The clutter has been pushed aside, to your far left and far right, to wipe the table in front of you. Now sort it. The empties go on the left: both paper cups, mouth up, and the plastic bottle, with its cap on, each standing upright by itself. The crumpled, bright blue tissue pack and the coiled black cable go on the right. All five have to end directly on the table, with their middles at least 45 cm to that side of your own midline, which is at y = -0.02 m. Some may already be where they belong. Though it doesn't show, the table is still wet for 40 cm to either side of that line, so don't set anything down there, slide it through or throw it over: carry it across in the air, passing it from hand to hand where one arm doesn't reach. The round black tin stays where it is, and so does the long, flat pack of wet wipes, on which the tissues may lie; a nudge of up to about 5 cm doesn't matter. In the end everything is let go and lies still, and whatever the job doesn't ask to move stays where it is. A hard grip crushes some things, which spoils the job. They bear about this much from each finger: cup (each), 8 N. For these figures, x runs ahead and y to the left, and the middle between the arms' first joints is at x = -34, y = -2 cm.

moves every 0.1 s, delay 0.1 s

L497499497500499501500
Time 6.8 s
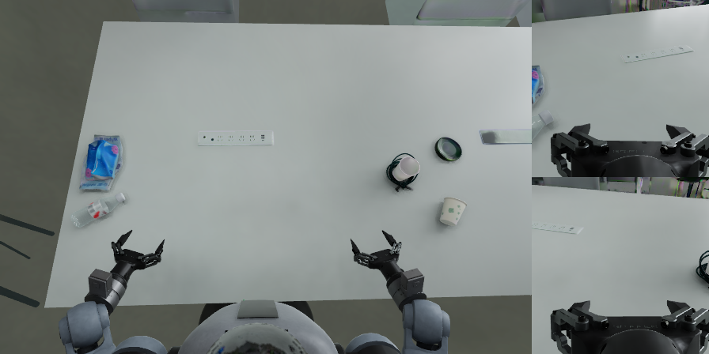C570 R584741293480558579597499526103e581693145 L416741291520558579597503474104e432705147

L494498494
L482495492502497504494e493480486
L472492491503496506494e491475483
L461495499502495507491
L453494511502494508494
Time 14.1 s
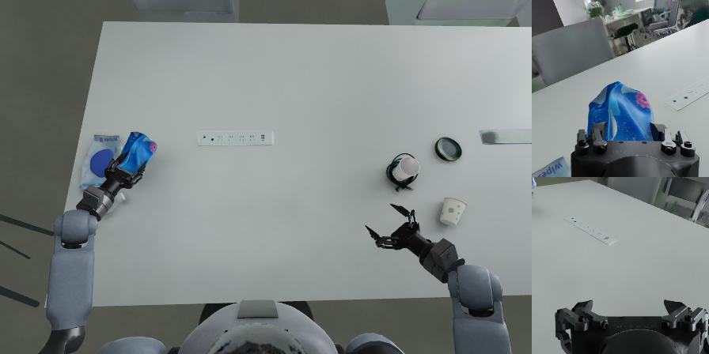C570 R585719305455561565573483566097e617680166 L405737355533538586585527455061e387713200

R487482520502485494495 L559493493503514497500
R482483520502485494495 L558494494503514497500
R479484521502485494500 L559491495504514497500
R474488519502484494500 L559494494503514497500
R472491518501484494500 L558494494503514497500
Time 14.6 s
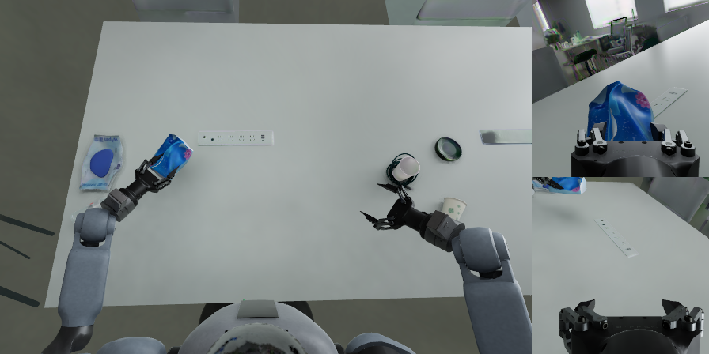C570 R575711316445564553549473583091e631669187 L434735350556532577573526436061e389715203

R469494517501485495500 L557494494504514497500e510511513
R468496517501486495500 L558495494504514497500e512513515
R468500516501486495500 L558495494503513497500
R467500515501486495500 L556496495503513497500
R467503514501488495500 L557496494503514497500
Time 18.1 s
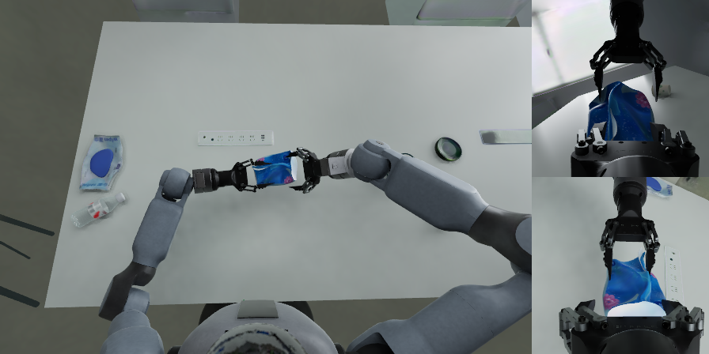C570 R520727337439577518485466593091e622630263 L512730338598510516512533406061e412727240

R496505501
R496505501
R496505501
R498504501
R500502500499500499494
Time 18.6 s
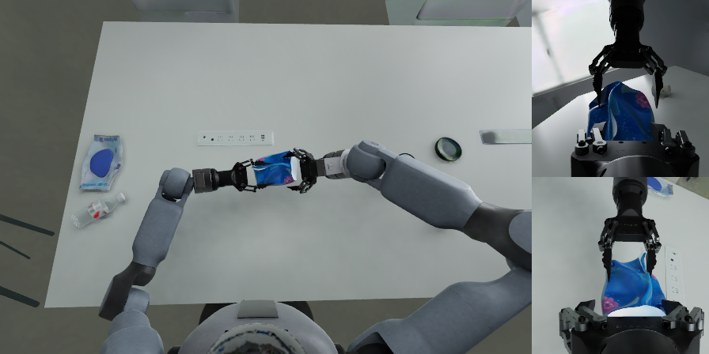C570 R518729338439577518485466593091e621631265 L512730338598510516512533406061e412727240

R501501500499500499494
R501500500500500500488
R501501500500500500488
R501501499500500500488
R501501498500500499488
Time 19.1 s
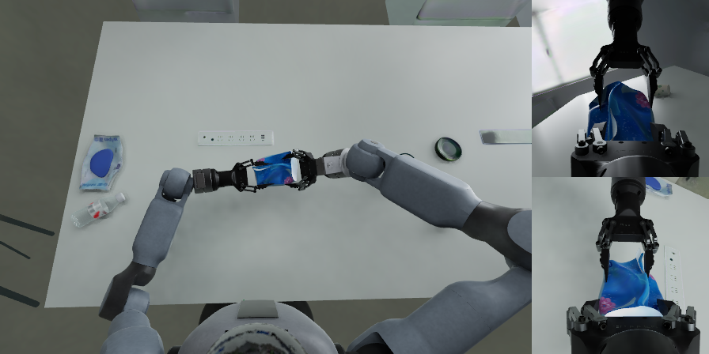C570 R518729338439577519485466593076e621631266 L512730338598510516512533406061e412727240

R501501498500500499488
R500502498499500500488
R500502498499500500488
R500501499500500500494
R500501499500500500494
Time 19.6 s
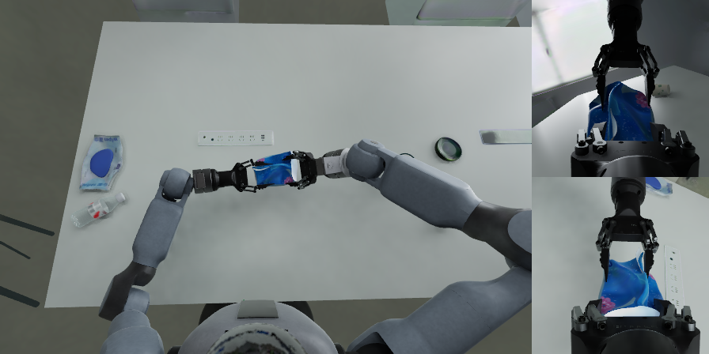C570 R518729338440577519485466593071e621631266 L512730338598510516512533406061e412727240

R500501499500500500494
R500501499500500500504
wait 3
L500499500500499500520
L500499500500499500520
L500499499500500500515
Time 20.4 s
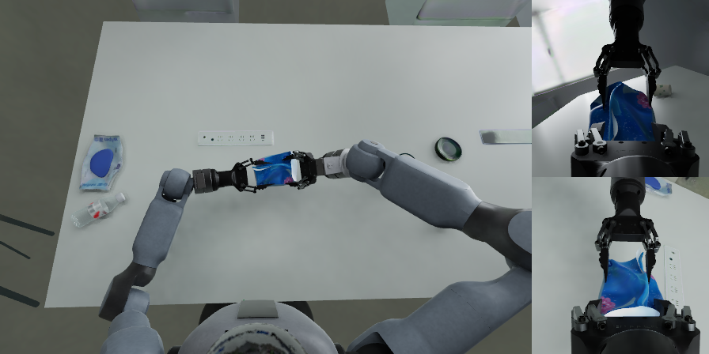C570 R518729338439577518485466593071e621631265 L513729338598510517513533407077e412727239

L500502499
R501499502 L499503499
R501499502 L499503499
R500499502 L500503500
R500498502 L487501497
R500498502 L475500494
R500499501 L460498493
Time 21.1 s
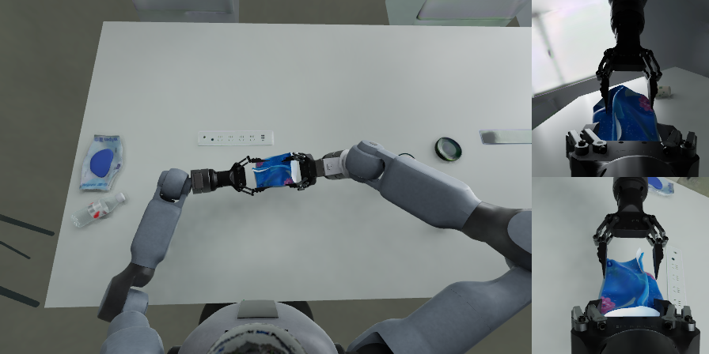C570 R518729337440578518485466593071e622631264 L507729338598510517513533406080e409725238

L455496490
R510498498501504501500 L450495500495498508500
R520498495501508503500 L450494510491496515500
R532500488502511505500 L450487515490496518500
R540500483503513505500 L449489515489496519500
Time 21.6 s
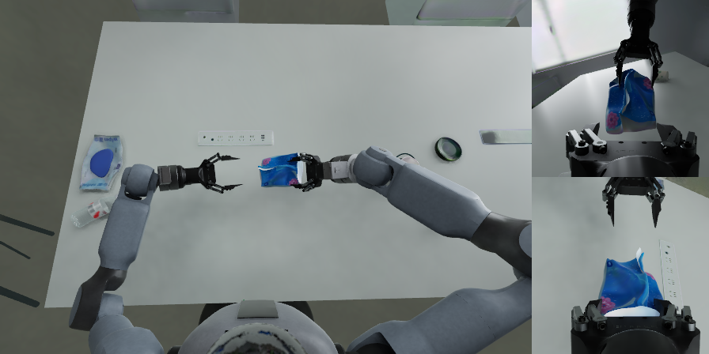C570 R526728336439575527496463593070e627635253 L482727340594529519512524404080e394715238

R547501479502515506500 L448492513489495519500e463458515
R547501479503515506500 L447494510489495518500e465455514
R550503479503515506500 L445497506489496518500
R549503479503515506500 L445498505489495518500
R549505480503515506500 L444500503489495517500
